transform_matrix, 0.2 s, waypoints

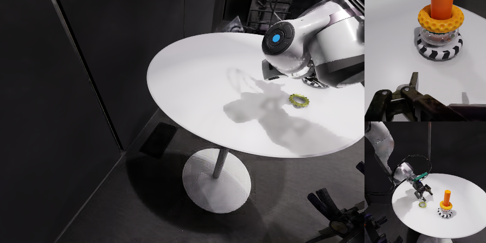R 585 -109 77, 11 -84 -54, -99 -12 -1, 88. Camera 285 530 415, 62 -30 -73, -43 -90 1
matrix: 0.059 -0.992 0.110 0.585 -0.533 -0.125 -0.837 -0.109 0.844 -0.009 -0.536 0.077; gripper: 0.088

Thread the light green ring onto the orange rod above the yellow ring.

matrix: 0.064 -0.994 0.087 0.558 -0.525 -0.108 -0.844 -0.076 0.848 0.008 -0.529 0.073; gripper: 0.087
